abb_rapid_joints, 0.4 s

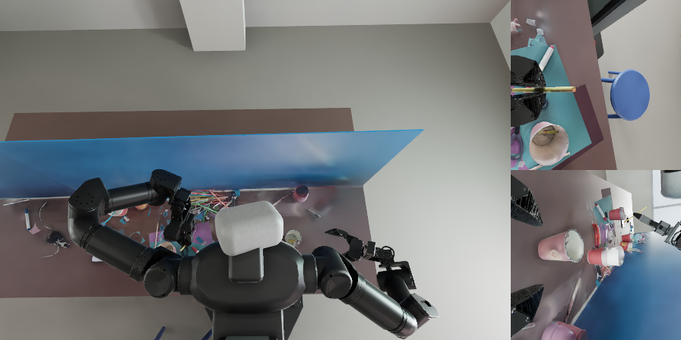R joints 51 -52 -6 -81 -38 -53 68, 138 -311 109, 30 90 -31, 95 -31 0, 77. L joints 68 117 35 -122 -5 -48 -71, 126 274 164, -55 10 -83, 19 98 0, 5. Camera -16 -28 1380, 36 0 -93, -1 -100 -1
T_ROB_R: MoveAbsJ [51.4,-51.6,-5.8,-81.0,-38.2,-52.8,68.4], vmax, fine, tool0;
T_ROB_R: g_MoveTo 76.8;
T_ROB_L: MoveAbsJ [67.9,117.2,35.4,-121.5,-4.7,-48.0,-70.9], vmax, fine, tool0;
T_ROB_L: g_MoveTo 4.7;

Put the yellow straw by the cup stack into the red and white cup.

T_ROB_R: g_MoveTo 77.1;
T_ROB_L: MoveAbsJ [59.1,95.3,24.6,-106.2,8.6,-57.6,-82.4], vmax, fine, tool0;
T_ROB_L: g_MoveTo 2.2;
